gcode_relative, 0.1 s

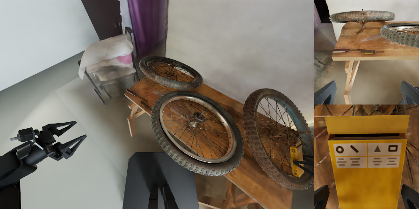R 225 -639 89, 49 42 -76, 27 -91 -32, 88. L 324 333 238, 71 -64 -29, -67 -74 1, 79. Base. Camera 218 24 619, 50 0 -87, 0 -100 0

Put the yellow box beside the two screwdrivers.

T1 G91 G1 X1.5 Y-0.5 Z0.1 A-0.2 B-0.2 C0.0 S89.8
T2 G91 G1 X0.0 Y0.0 Z0.0 A0.0 B0.0 C0.0 S80.3
